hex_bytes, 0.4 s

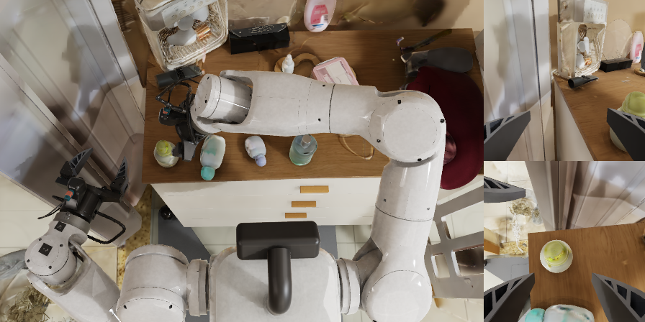R -136 948 348, -48 88 4, 8 -1 100, 60. L -304 966 306, 26 26 93, 97 -2 -26, 90. Camera 1083, 1 96 30, 100 -1 0

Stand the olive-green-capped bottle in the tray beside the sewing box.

88A7DC84A82C7F07AA577800800800800800800000
